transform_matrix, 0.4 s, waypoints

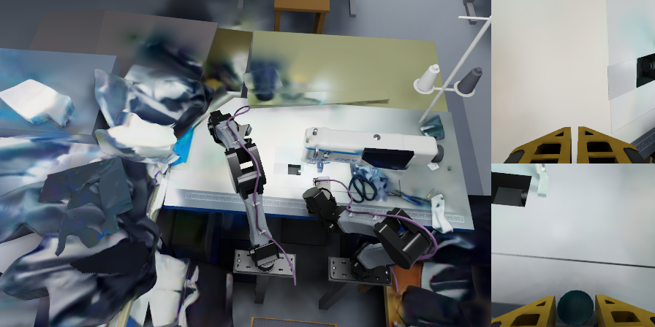R 253 -18 48, 74 1 -68, 9 -99 8, 21. L 387 242 73, 12 -53 -84, -9 -85 52, 0. Camera -347 198 1369, 47 4 -88, 8 -100 0
right matrix: 0.670 0.087 0.737 0.253 0.116 -0.993 0.013 -0.018 0.734 0.077 -0.675 0.048; gripper: 0.021
left matrix: 0.989 -0.092 0.118 0.387 -0.016 -0.849 -0.528 0.242 0.149 0.521 -0.841 0.073; gripper: 0.000

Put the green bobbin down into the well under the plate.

right matrix: 0.500 -0.274 0.822 0.310 -0.039 -0.955 -0.295 0.069 0.865 0.115 -0.488 0.058; gripper: 0.016
left matrix: 0.995 -0.088 0.041 0.371 -0.050 -0.829 -0.557 0.245 0.083 0.552 -0.829 0.079
